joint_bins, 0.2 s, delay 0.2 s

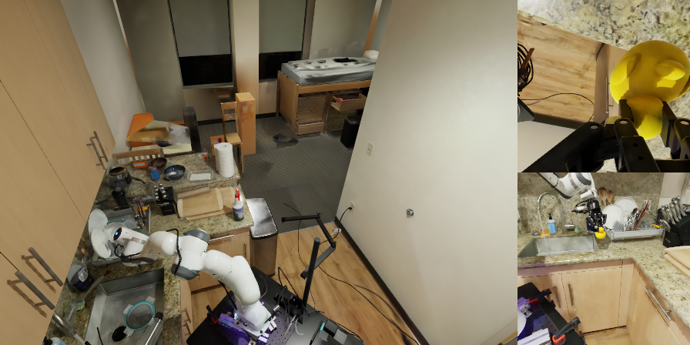R joints 61 30 -48 -101 -6 107 121, 568 101 312, -12 -51 -85, 97 -24 1, 26. Camera -483 492 1614, 50 -63 -59, -79 -62 0

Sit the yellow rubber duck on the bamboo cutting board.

111 126 127 122 120 155 93 1
